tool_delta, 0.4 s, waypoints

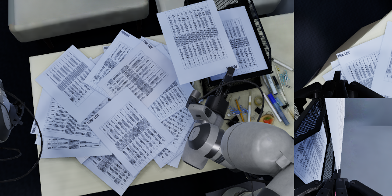R 288 1036 396, 41 0 91, -1 -100 1, 2. L -443 1088 230, 0 100 0, 51 0 86, 0. Camera 1261, 0 96 28, 100 0 0

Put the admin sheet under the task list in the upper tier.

R410497577504493498499 L500500500500500500501
